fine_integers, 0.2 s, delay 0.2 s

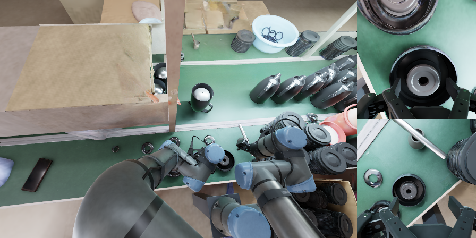R 251 -391 169, 0 1 -100, -71 -71 0, 87. L 251 -182 30, 1 0 -100, 97 -26 0, 81. Camera 162 -2 896, 40 -9 -91, -10 -99 5
25109,-39067,16917,-28979,12016,80,8733,25104,-18242,2973,24935,19096,90,8114

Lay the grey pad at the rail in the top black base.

25087,-39079,16902,-28985,12017,92,8720,25090,-18163,4107,24923,19112,82,8174
